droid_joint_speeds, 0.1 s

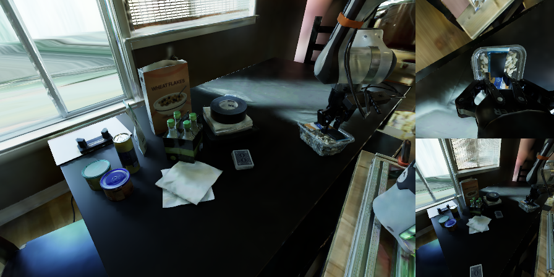R joints -32 15 -16 -156 17 170 -25, 237 -307 79, -1 -1 -100, 62 78 -2, 45. Camera 186 483 536, 51 -62 -60, -78 -62 -3

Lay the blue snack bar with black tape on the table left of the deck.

[0.39, -0.54, -0.59, -0.09, -0.87, -0.42, 0.63, 0.94]
